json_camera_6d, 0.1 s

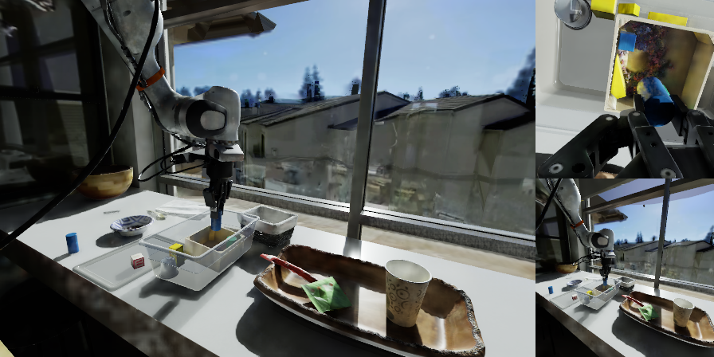R -149 101 771, -11 96 25, 29 -21 94, 30. Camera 435, 2 -97 -22
{"arm": {"position": [-0.149, 0.101, 0.771], "rotation": [-0.952, -0.171, 0.252, 0.286, -0.209, 0.935], "gripper": 0.030}}

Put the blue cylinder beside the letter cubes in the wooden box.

{"arm": {"position": [-0.154, 0.115, 0.781], "rotation": [-0.956, -0.193, 0.223, 0.263, -0.221, 0.939], "gripper": 0.000}}
